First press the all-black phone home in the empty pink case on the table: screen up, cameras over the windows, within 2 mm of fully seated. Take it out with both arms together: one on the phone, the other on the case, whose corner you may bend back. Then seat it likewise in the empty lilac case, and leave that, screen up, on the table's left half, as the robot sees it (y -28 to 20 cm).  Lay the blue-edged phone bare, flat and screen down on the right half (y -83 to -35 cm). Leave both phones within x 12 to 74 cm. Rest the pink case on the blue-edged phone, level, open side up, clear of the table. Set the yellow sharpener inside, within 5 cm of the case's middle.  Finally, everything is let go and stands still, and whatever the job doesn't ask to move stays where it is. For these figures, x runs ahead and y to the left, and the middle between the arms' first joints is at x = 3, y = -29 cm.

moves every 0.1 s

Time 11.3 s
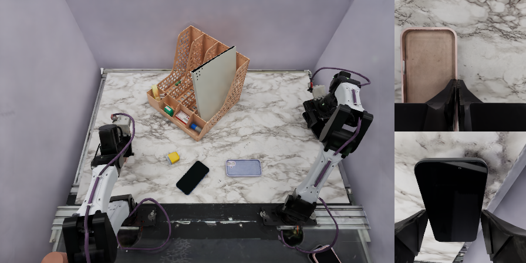C560 R634725393496598517596499529072 L430718363501567575600500499001

R501492503 L535497480495513500500
L542494478495516500500
R499506500 L531494482496512500500
R499507500 L527492483497510500500
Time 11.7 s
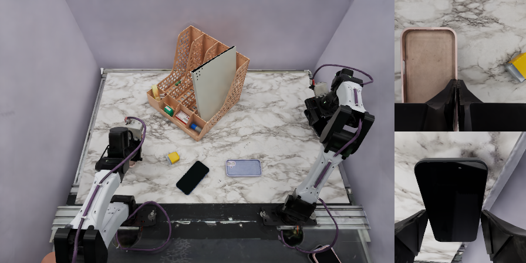C560 R635723393497598519596497529072 L442717358514568572598500481001

R499507500 L528490483497510500500
R499507500 L537485483498513500500
R499507500 L542480483499515500500
R499506500 L540479483500513500500
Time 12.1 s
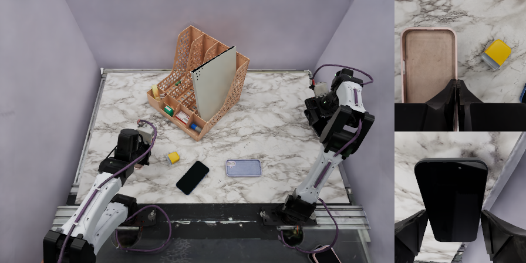C560 R635723393497598519596497529072 L454714353526569567593500464001

R499506500 L537481483499512500500
R499506500 L537482483499512500500
R499506500 L536482485499512500500
R499506499 L535483487499512500500
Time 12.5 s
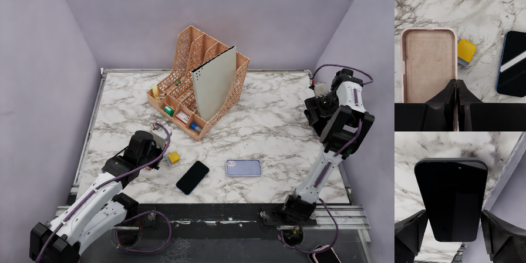C560 R635723393497598519596497529072 L468709347539568562584500446001

R499506499 L537484489499512500500
R499505499 L538486490499513500500
R499503499 L537486491500513500500
R499502499 L539484493501513499500
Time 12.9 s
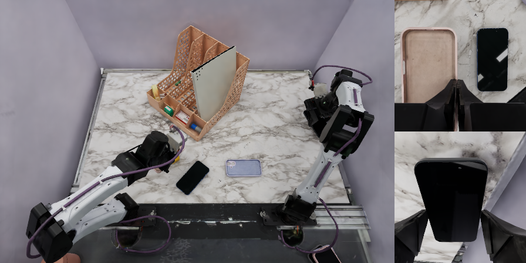C560 R634724393497598518596498529072 L480709342547572551574500432001

L543482495502514498500
L543480498503514497500
L546482502503515497500
L548483503503517496500
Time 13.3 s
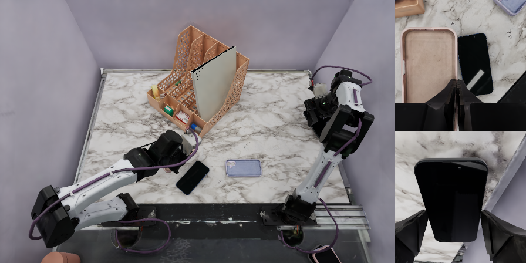C560 R634724393497598518596498529072 L491708340553573543563500423001

L548484503504517496500
L551485505504519495500
L552486506504520495500
L551486508504520495500
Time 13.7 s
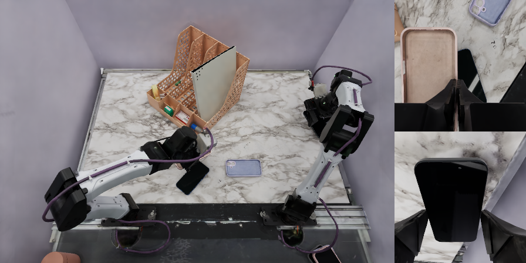C560 R634724393497598518596498529072 L504708341559574533549499413001

L552489510504520495500
L553492510504521495500
L553493512503521495500
L553496514503521495500
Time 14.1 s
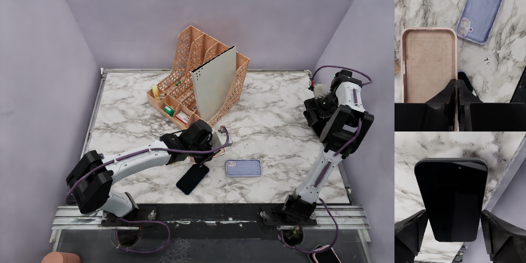C560 R634724393497598518596498529072 L517711344564574522533499406001

L552497515503522495500
L552498517503522494500
L539495512503517495500
L537498514502516495500
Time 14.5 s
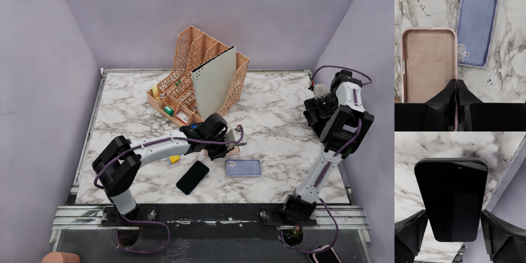C560 R634724393497598518596498529072 L530714348568573510516499401001

L535500517502515495500
L540503523502516496500
L530505519501512497500
L527506518501513498500
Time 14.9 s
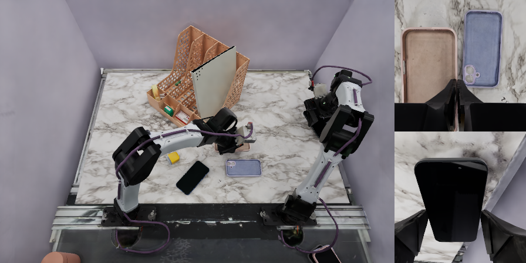C560 R634724393497598518596498529072 L541718354570572503504500400001

L526506518500513498500
L531507522500514498500
L524508517499512499500
L516512510498511501500
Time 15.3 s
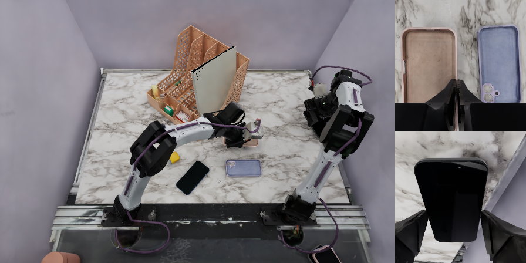C560 R634724393497598518596498529072 L550722362571570497494502400001

L512510505497510501500
L513507506498509500500
L511507506498508500500
L505505502497506500500
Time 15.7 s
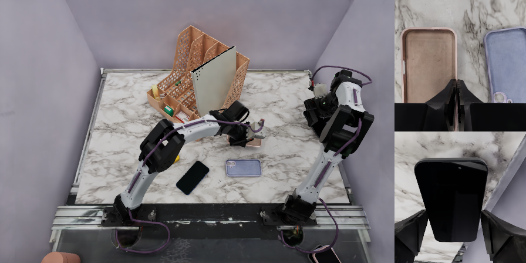C560 R634724393497598518596498529072 L554726365571570492487503401001

L501504499497504500500
L500503497497503500500
L500503497497502500500
L500506497497502500500
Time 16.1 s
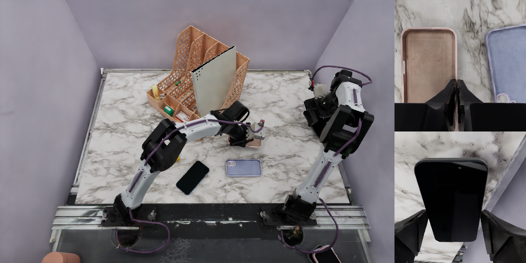C560 R634724393497598518596498529072 L554728365570571491485502401001

L500508498497502500500
L501508498498502499500
L501505498
L501501499
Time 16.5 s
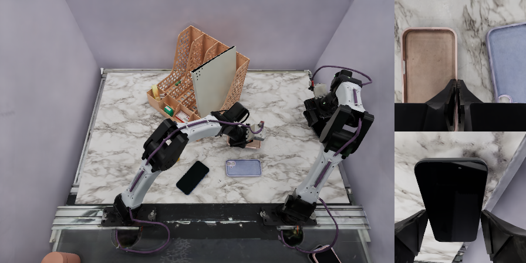C560 R634724393497598518596498529072 L555730365570571490484502401001

L500501498
L499501497497501499500
L499502497497501500500
L499502497497501500500
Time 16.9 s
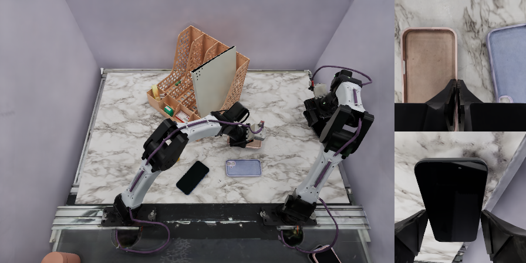C560 R634724393497598518596498529072 L555730365570570490484502401001

L499502497
L499502497
L499500498
hold
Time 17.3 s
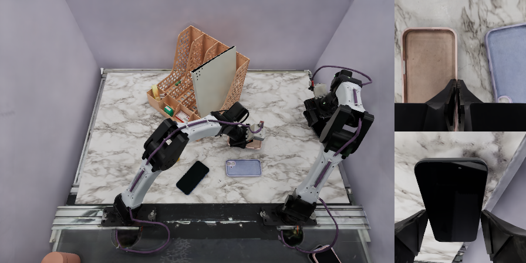C560 R634724393497598518596498529072 L555730365571570489483501401001

hold
hold
hold
hold
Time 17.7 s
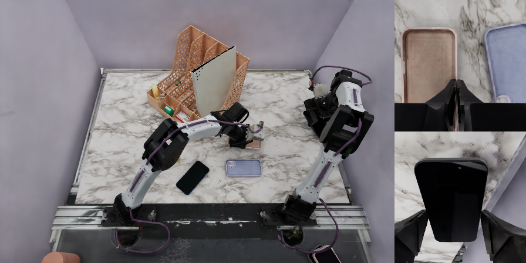C560 R634724393497598518596498529072 L554731364570570488483500401001

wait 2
L501499501
L501498501
L501498501
L501501502
L501504502
L501505501
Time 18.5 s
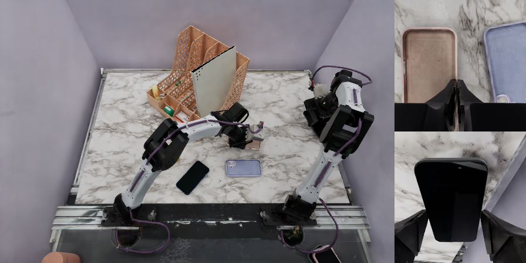C560 R634724393497598518596498529072 L554731364570571488483499401001

L501507501
L501509502
L501508502
L501507502
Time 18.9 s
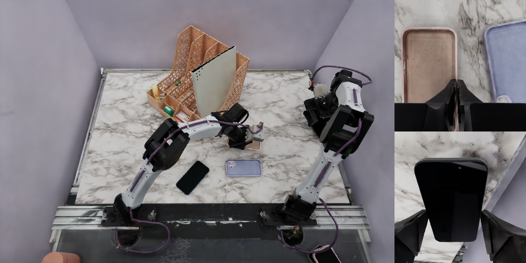C560 R634724393497598518596498529072 L554732364569571487483499401001

L501505501
L501504501501500499526
L501504501501500499526
L500504501501500499523
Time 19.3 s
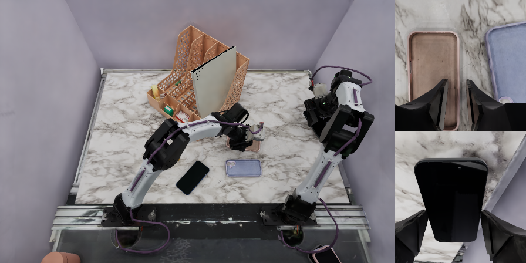C560 R634724393497598518596498529072 L555732365570570488483500401025

L499505499
L498505499
L499502499
hold
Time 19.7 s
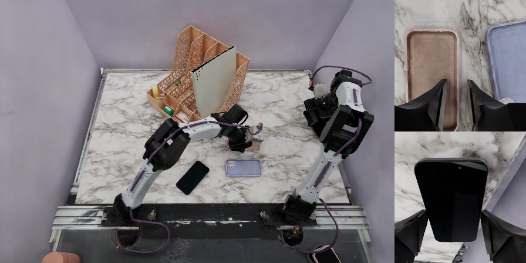C560 R634724393497598518596498529072 L555733364570570488483500401026

hold
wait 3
R486500499500495500490 L499492499
R473501497499489500490 L499483499
R460500496499484500490 L499477499
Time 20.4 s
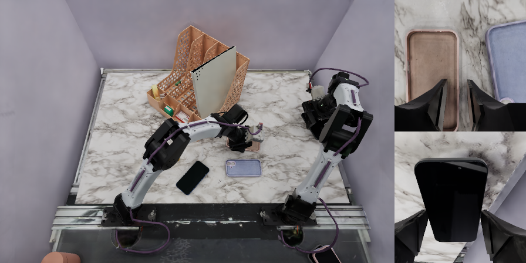C560 R631728391495599515595500532072 L554734364570570488483500401026

R451492498501480499490 L499471499
R453485503505479498490 L501465500
R455483503506480498490 L502459501
R457486503506480498490 L502456501502500498500
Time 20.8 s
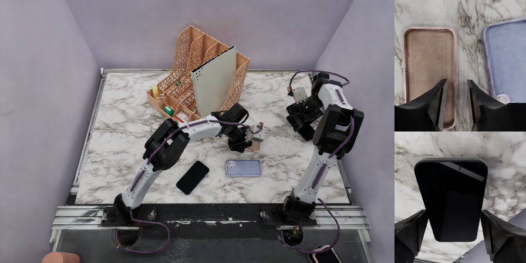C560 R616728390492599513587501550072 L554732364568572486483497401026

R459490501504481499490 L502453501502500497500
R457492500503480499490 L500452500502498498500
R456492500503480499490 L497452498502497498500
R457491500504480499490 L494455496501496499500
